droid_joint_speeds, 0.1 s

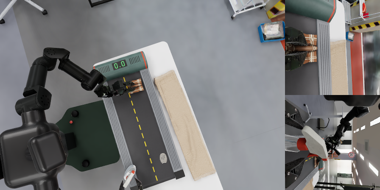R joints 95 -106 -43 -79 -97 -56 87, 336 -287 245, -2 100 -5, 100 2 0, 70. L joints -20 64 -46 -120 80 15 51, 503 261 97, 80 4 -60, 4 -100 -2, 12. Camera 490 21 1477, 4 12 -99, 97 -25 1

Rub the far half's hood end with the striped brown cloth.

[0.00, 0.00, 0.00, 0.00, 0.00, 0.00, 0.00, 0.26, -0.13, -0.40, -0.09, 0.01, -0.10, 0.21, 0.34, 1.00]
